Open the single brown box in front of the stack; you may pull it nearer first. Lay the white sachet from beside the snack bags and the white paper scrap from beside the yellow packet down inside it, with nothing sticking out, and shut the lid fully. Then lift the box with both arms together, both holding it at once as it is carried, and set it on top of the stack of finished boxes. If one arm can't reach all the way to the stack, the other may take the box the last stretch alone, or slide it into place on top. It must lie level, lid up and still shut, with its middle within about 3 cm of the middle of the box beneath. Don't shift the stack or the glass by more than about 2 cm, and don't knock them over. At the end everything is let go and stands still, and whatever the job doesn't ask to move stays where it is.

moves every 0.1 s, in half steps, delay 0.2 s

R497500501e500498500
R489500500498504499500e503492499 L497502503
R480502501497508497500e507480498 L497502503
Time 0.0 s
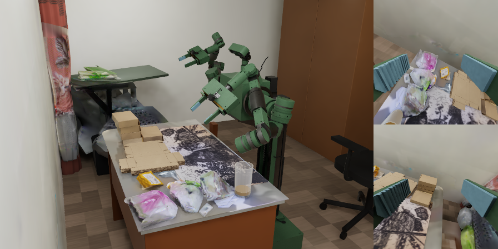C520 R497600818412535467457471585086e553620911 L516616595426561472442463572086e571620550

R469506504496512492500e510470497
R459508507495516490500e510462495
R452512508495518490500e508454495
R446516508495520490500e507448492
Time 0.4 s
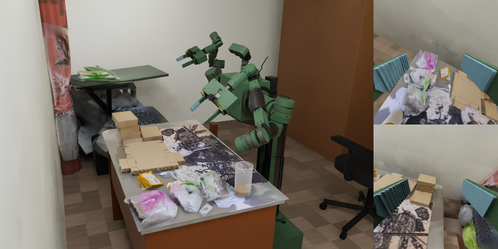C520 R491601819412539473462477590086e554614910 L516616595426561472442463572086e571620550

R440522508495522490500e502436488
R433528508495524490500e497428484
R432534507498524489500e490420480
R430540507502522490500e482414474
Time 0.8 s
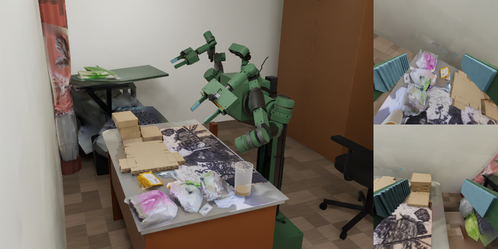C520 R479605821411544486476484596086e554602907 L516616595426561472442463572086e571620550

R428548504503522491500e471414468
R430556500503520492500e459412462
R432566495505516493500e449416458
R438574490505512491500e437420452
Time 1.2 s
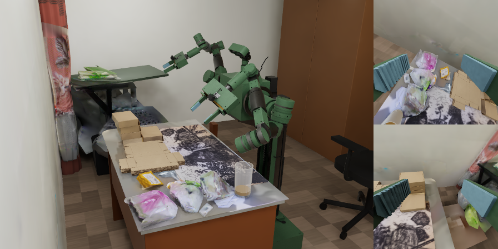C520 R462616822414551502493485599086e547583900 L516616595426561472442463572086e571620550

R442582485506508489500e426426446
R447590481505504491500e417436442
R456600474505500491500e406446436
R467610469507496488500e397456433
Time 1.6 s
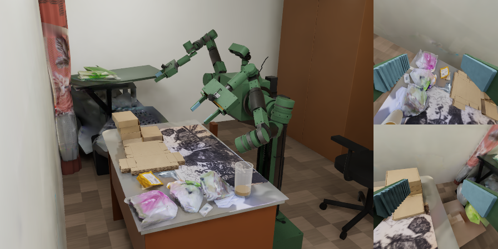C520 R451630819417555508499484599086e534570890 L516616595426561472442463572086e571620550

R477616464505492485500e393470430
R491622461502490484500e391484431
R504626459500488483500e391498431
R516626457499488480500e393512432
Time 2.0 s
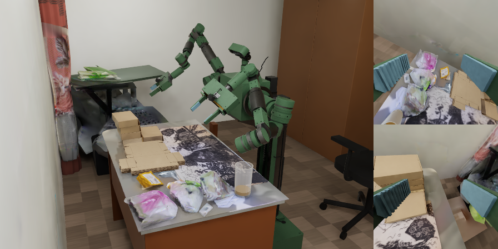C520 R445657811423564505493483598086e510564875 L516616595426561472442463572086e571620550

R528626457497488480500e397522433
R540622459495486479500e406532436
R550614463494486476500e418538445
R555604465494488476500e425542449
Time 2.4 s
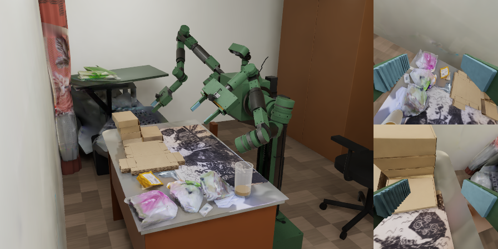C520 R450680804431573498484487598086e492567863 L516616595426561472442463572086e571620550

R558594470495490477500e432546452
R558580474495492479500e443544458
R553566477493492483500e455540465
R545552480495492485500e465534473
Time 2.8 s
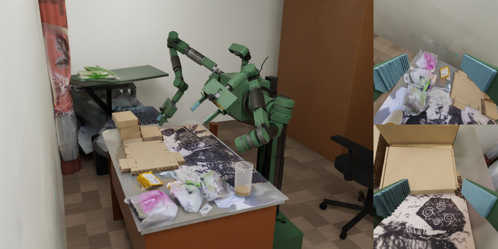C520 R462701797446583490476496597086e477576853 L516616595426561472442463572086e571620550

R536536488498496489500e475524480
R522520493498498493500e485514488
R510508495e495506496
R503500497
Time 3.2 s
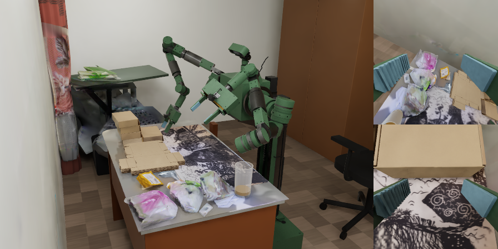C520 R468708795452587487474499597086e472581849 L516616595426561472442463572086e571620550

R501498496
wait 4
L497512497501498498500e503504497
L489544490501494492500e513516494
L480586480502488484500e524530487
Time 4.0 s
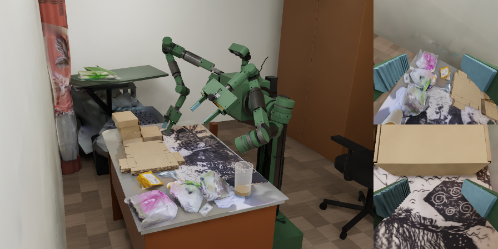C520 R468708795452587487474500596086e472581849 L516616595427562472441464572086e572622549

L479626471502484477500e535542485
L486662463502482471500e545552482
L502688460503480467500e553556483
L522704463502482465500e557554484
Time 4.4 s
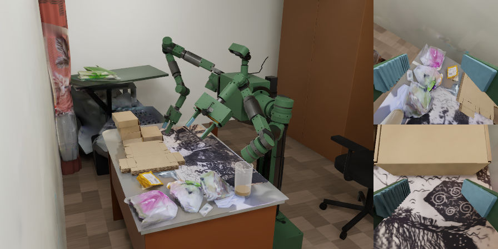C520 R468708795452587487474500596086e472581849 L511646588444575465427475564086e579630547

L544706467500486464500e558550487
L561692473501488467500e557544489
L569666480502490471500e550536490
L562626486502494477500e540526495
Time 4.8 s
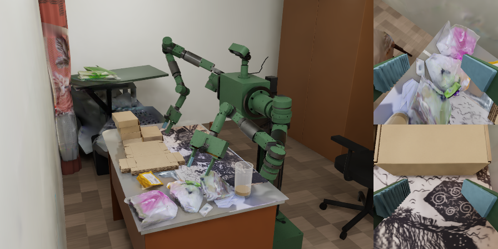C520 R468708795452587487474500596086e472581849 L519683583465585461418492556086e588638544

L543574492503496486500e525514496
L518528498502498494500e511506500
L504506499
hold
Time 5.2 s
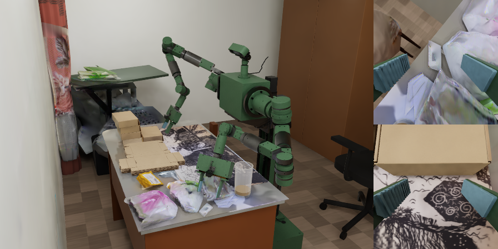C520 R468708795452587487474500596086e472581849 L528700581476589461415500553086e594642543

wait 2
R494510498
R489518494
R486520493
R486520493
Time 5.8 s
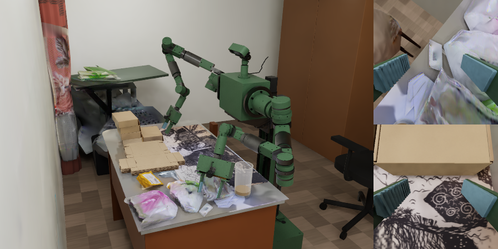C520 R467710795452587487473500596086e471583848 L528700581476589461415500553086e595643543

R486518493
R486518493
R483510494
R483502494
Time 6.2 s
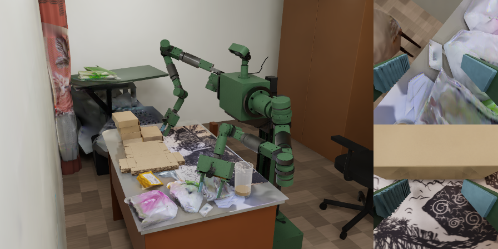C520 R464714793452587487473500596086e469585847 L528700581476589461415500553086e595643543

R487492495
R491484497
R491478497
R492474497
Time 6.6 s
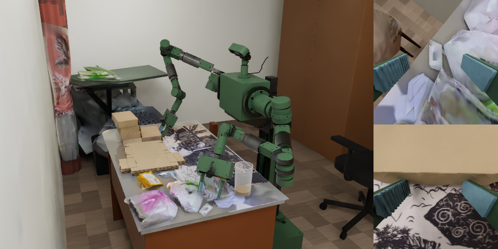C520 R461712791453587487474500596086e470583846 L528700581476589461415500553086e595643543

R494474498
R496474499
R496474501
R496474499
